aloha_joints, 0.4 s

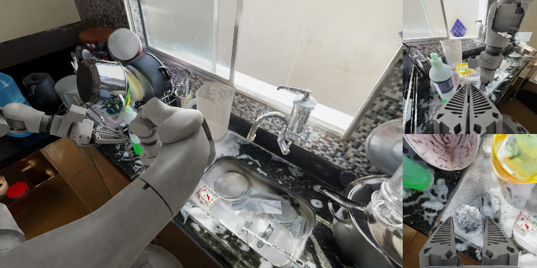R joints 41 1 -118 -76 160 -37 -52, 420 113 130, 6 4 -100, 50 -87 -1, 97. L joints 108 32 -46 -145 -37 31 -39, 374 242 303, 69 -54 -47, -62 -79 0, 2. Camera 116 -378 930, 54 46 -71, 65 -76 0
[1.886, 0.560, -0.797, -2.536, -0.644, 0.544, -0.679, 0.02, 0.721, 0.014, -2.057, -1.322, 2.788, -0.649, -0.899, 0.81]

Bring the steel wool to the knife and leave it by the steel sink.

[1.886, 0.560, -0.797, -2.536, -0.644, 0.544, -0.679, 0.00, 0.734, 0.022, -2.072, -1.325, 2.795, -0.643, -0.887, 0.71]
